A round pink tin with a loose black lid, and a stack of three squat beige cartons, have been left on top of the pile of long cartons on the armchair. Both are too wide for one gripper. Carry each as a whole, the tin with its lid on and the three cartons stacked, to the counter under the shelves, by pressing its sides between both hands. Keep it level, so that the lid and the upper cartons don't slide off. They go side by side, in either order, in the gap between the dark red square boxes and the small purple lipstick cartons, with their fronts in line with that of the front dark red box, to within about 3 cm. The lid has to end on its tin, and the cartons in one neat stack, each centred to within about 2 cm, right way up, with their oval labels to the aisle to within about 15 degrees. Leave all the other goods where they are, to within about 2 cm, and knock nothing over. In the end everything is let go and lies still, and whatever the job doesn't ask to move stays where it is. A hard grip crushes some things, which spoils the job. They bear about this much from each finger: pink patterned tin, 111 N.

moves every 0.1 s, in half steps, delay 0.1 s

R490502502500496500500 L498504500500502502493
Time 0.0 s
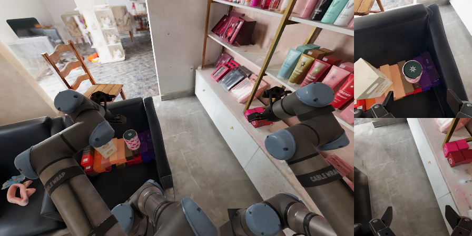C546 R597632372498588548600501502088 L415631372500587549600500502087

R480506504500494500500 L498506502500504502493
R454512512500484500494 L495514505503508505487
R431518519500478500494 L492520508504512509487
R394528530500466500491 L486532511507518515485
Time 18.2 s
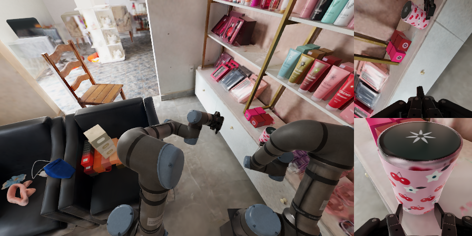C546 R664730403527568569593500463056 L568681416566562543469574440000

R537488592 L426482498500488500500
R539488594 L457490499500492500500
R536488586 L477494499
R534488579 L490498500
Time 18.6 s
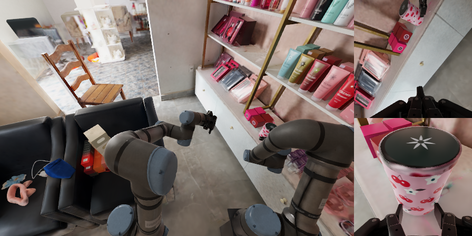C546 R668729414528567569592500462056 L557678415563562547473574439000

R528492561 L494500501
R521494547
R515496530
R508498519
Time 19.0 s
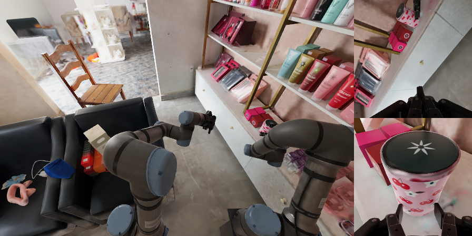C546 R672728422528567569592500462056 L556678415563562547473574438000

R504500509
R503500503
hold
hold
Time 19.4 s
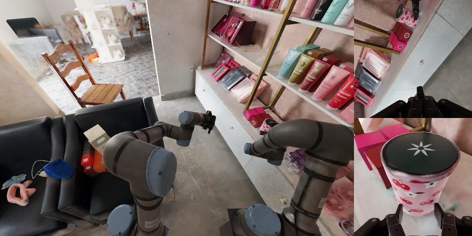C546 R672728424528567568592500462056 L556678416563562547474574438000

hold
R499498494 L494498499
R495494489 L487498499500498500500
R482486475 L467494497500494500514
R471476463502496500500 L450492495500492500500
R444462453502490498500 L423486493500488500506
R422450446503484497500 L402484491500484502506
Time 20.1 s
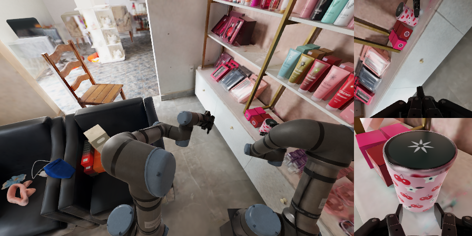C546 R671727421528567568592500462056 L553678415562562548475574438005

R389438441503476495500 L379480490502480502500
R362428440505468493500 L362478488502476502494
R334422445505460493500 L349476486502474502500
R315418451506454490500 L343474486500474502500
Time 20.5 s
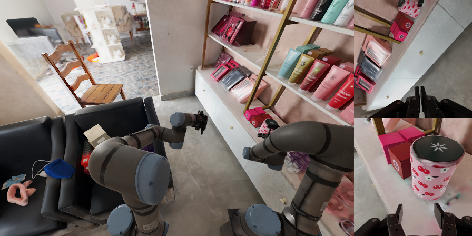C546 R659720414523566571595499470056 L539675414558562553479574436006

R300418458506448490500 L339474485500474500505
R292418466508446490500 L337474485500474500500
R286422476508442488500 L337476485500474500505
R281428483508440488500 L339476485500472502505
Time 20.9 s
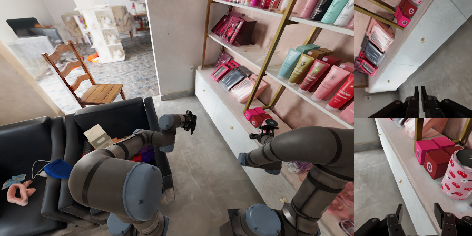C546 R636710410510564576599495490056 L520672413551562560486574435009

R279434494508436488500 L338476483500472502505
R275440503508434488500 L338476483500472502500
R275444509508432488500 L338476483500472502500
R272448514510432488500 L338476483500474500500
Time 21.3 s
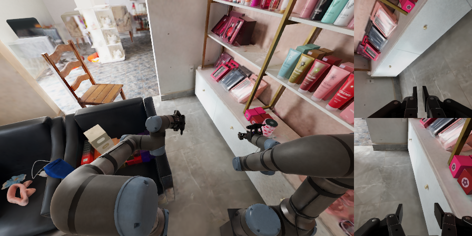C546 R610702409493561579598490516056 L500669411543562565493575434013

R272450518509430486500 L338476483500474500500
R271450520509430486500 L339478485500474500500
R271450522509430486500 L339478485500474502505
R271450522510430488500 L339476485500472502505
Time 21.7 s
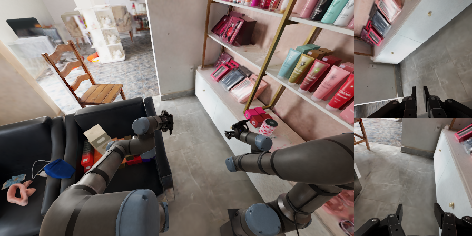C546 R583697411474560576589484543056 L480666410536562570501575434015

R271450520510430488495 L336476483500472502507
R271450520510430488495 L336476483500472502507
R271448520510430488495 L336476483500474500505
R271450520507430486490 L338476483500474500500
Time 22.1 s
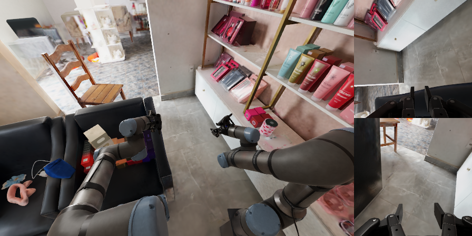C546 R555691414456559568572477566055 L461663408527562574508575434021

R271452520507430486500 L338476483500474500500
R271452520507430486500 L338476483500474500500
R271452520507428486500 L338476483500472502500
R270452518508428488500 L339476485500472502500
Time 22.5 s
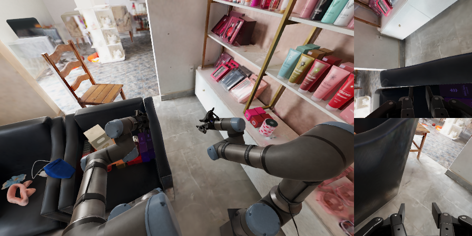C546 R528685417442560555549472583048 L441660406518562576515575436024

R272452518508428488500 L339476485500472502506
R272454516510430488500 L339474485500472502506
R273458509510430488500 L337474485500474500507
R274462505510432488500 L337474485500474500507
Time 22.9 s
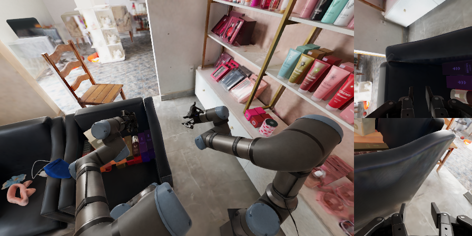C546 R501679420431562538521467592046 L422657405509562578522575438026

R272468495508432488500 L336474483500474500500
R272474487508432488500 L338474483500474502500
R272482479508434488500 L343478473500472502500
R272488471508434488500 L345482467500472502500
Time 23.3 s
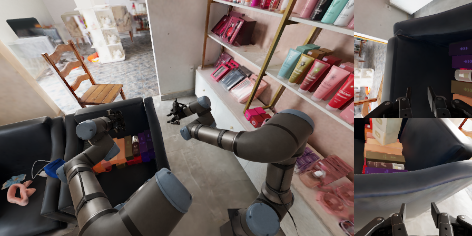C546 R473676420426565519492463593046 L402654403500562578528575441031

R272494462508436488500 L354488450500470502500
R273500456508438488500 L359494439500468500500
R274508450506442489500 L370502420502468500500
R277514445506444489500 L379508406502466502500
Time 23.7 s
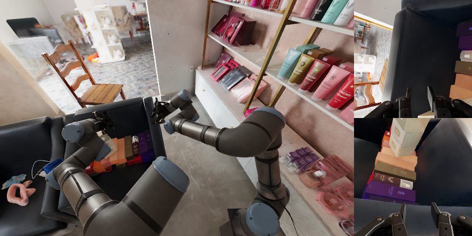C546 R446675417427568502466462586046 L384653398489562578535576445031

R278522441506446490500 L386516392502466502500
R279528436506448490500 L392520383500464502500
R291532436506452490500 L398522383500466502500
R301534435504454491500 L405522386500466500500
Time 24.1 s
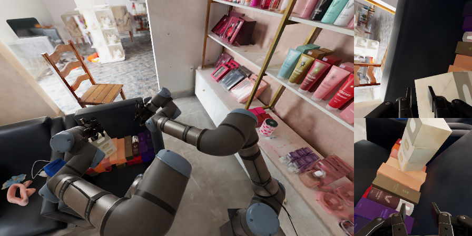C546 R420677411431572487446462575046 L369654385478561576542576451031

R327530442505462493500 L419520401500470500500
R349528449503466493500 L430518413500474500500
R385522460503474495500 L448514434500480500500
R413518468502480498500 L460512449500486500500
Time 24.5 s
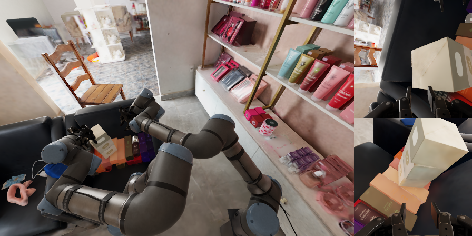C546 R398681404437574478433462564046 L359656373468561572548576457031

R444512478502488498500 L476508466500492500500
R466506485502492500500 L485504481
R482504492 L493502489
R491502496 L497502497
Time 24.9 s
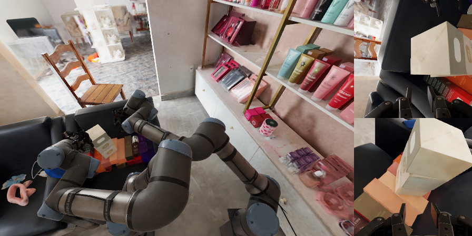C546 R390682401439575474429463559046 L355657368465561571550576459031

R495502497
R497502497
hold
hold
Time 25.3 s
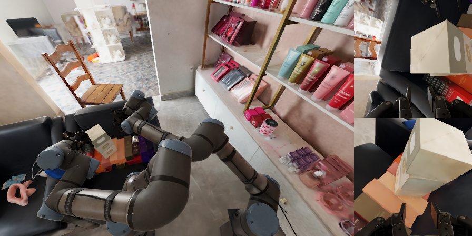C546 R389682401439575474428462559046 L355657368465561571550576459031

hold
hold
hold
hold
hold
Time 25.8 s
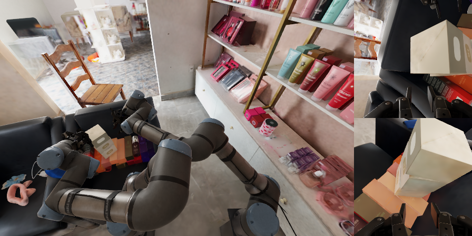C546 R389683401439575474428462558046 L355657368465561571550576459031

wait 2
R500496502
R498502500 L502510500
R496506499 L502520500
R489520496 L502550502
R483534496 L503574503
R474556492 L503610505
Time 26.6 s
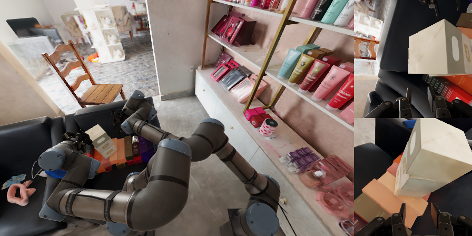C546 R389683401439575474428462559046 L355660368465561571550577459031

R467574489 L503636505
R462584486 L506658507
R460590484 L508670507
R460592484 L510674506
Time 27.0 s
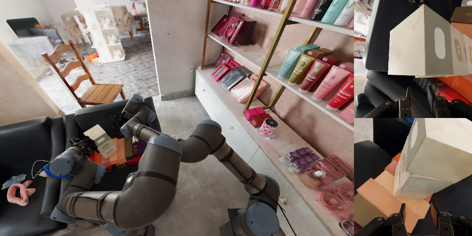C546 R385690400439575474428462559046 L355675369465561571550577459031

R458594485 L510674508
R459586482 L512660510
R461580480 L515644513
R464564477 L520612516
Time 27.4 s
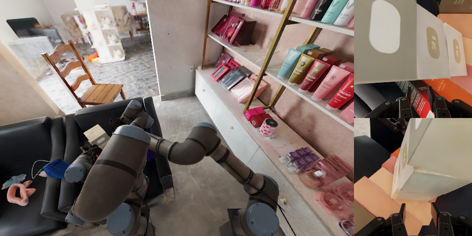C546 R380701398439575474428462559046 L356696370465561571550576459031

R466552475 L521584520
R472536475 L521554520
R476524477 L519532520
R482516482 L516518517
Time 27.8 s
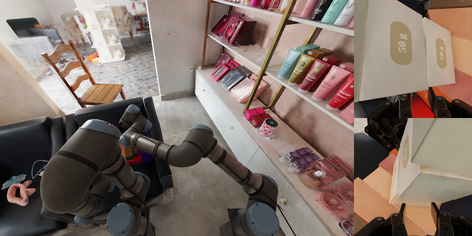C546 R376707395439575474428462559046 L358707372465561571550576459031

R487510487 L511508512
R489508488 L510506510
R491508488 L510504508
R491508488 L510504506
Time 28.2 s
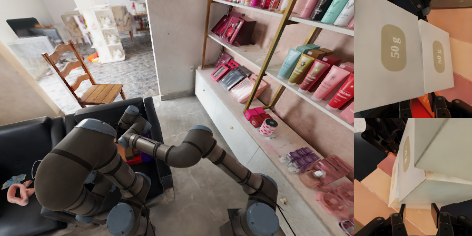C546 R375707395439575475429462559046 L359708373464561571549577459031

R493508487 L507504505
R493508487 L507504505
R493508487 L507504505
R493508487 L507504505
R493508487 L507504505
R493508487 L507504505
R493508487 L507504505
R493508487 L509504504
R493508487 L509504504
R493508487 L509504504
R493504487 L507500505
R493500487 L509496504
R493484487 L509482504
R493468487 L509468504
R493450487 L507452505
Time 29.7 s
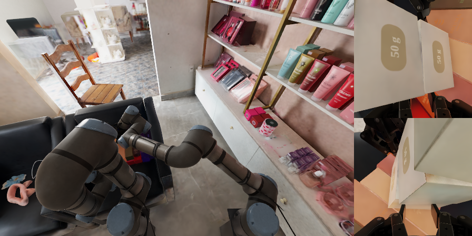C546 R375707395439575475429462559047 L359708373464561570550576459031

R493434485 L505440505
R493434485 L505444505
R493442485 L505452505
R491456486 L505466505
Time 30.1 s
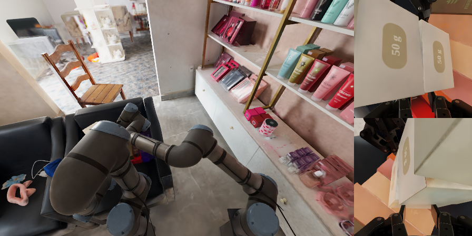C546 R375702395440576475429463559047 L359702373464561570550576459031

R491470486 L505478505
R491478486 L505488505
R491484486 L505492505
R491488486 L505496505
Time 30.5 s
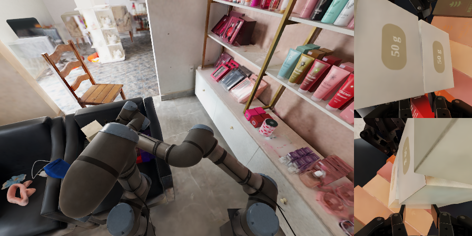C546 R375699395440576475429463559047 L359699373464561570550576459031

R491490486 L505496505
R491490486 L505498505
R491490486 L505498505
R491490486 L505498505
R491490486 L505498505
R491490486 L505498505
R491490486 L505498505
R491492486 L505498505
R493492485 L505498505
R493492485 L505498505
R501488487498500502500 L513494505
R510484488498502502500 L520490508502506500500
R531474491498508502500 L539478512502510500500
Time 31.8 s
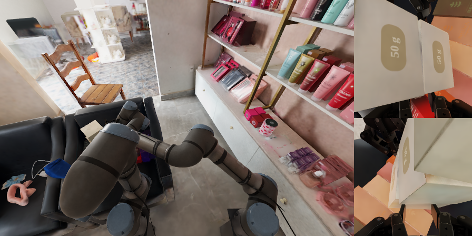C546 R376698395440576475429463559047 L359699374464561570550576459031

R552464493498512500500 L559470516502514500500
R583450496498518500500 L585454522502522500500
R608438499500522500500 L608442527502526500500
R640424502500528502500 L637426535502532500500
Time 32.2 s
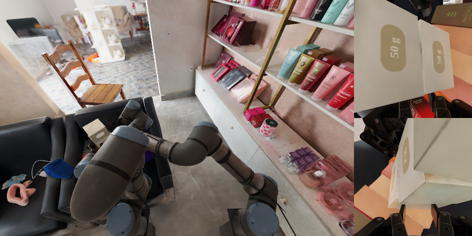C546 R382695395439576478432463563047 L364695375467561572548577457031

R664412502500534502500 L659414541502538500500
R685406504500538502500 L678410545502542500500
R700404505500540502500 L693408547502546500500
R708412507500542502500 L704414551500548500500
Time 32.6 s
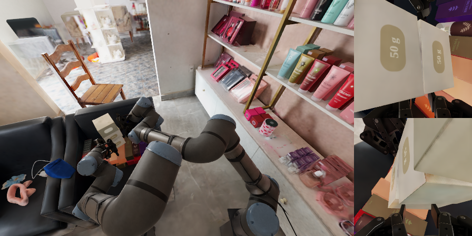C546 R401686396436576487441463572047 L381686379477561576541577451031

R715420508500544502500 L711422554500548498500
R719434509500546502500 L717436556500550498500
R721446510500546502500 L719446556500550498500
R724460512500548502500 L726462558502550500500
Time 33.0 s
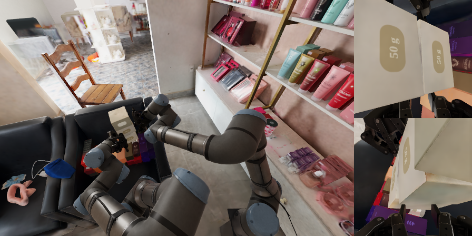C546 R427676398435576499456463582047 L404677385493561579531576443031

R726472513500548502500 L731472562502552500500
R727482515500550502500 L733482563502552500500
R729488515500550502500 L736486565502552500500
R727494515500550502500 L739492564502552498500
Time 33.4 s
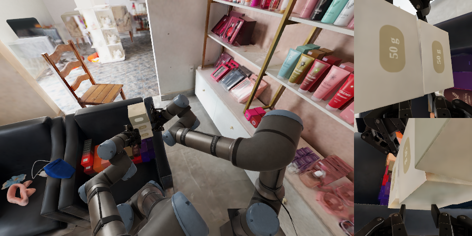C546 R455673401436576513473463589047 L430674392509561579519576438031

R727496515500550502500 L739496562502552498500
R724504514500550502500 L741502559502552498500
R724510512500548502500 L742508557500552500500
R721522508500548502500 L741518553500552500500
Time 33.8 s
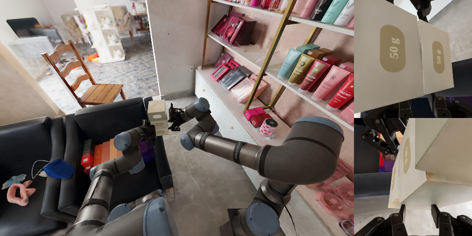C546 R483672403440576526493463593047 L456674400525561575506576436031

R721530506500548502500 L742528549500552500500
R718540503500548502500 L741540545502552500500
R715550499500548502500 L743548540502550498500
R713558498500548502500 L744556536502550498500
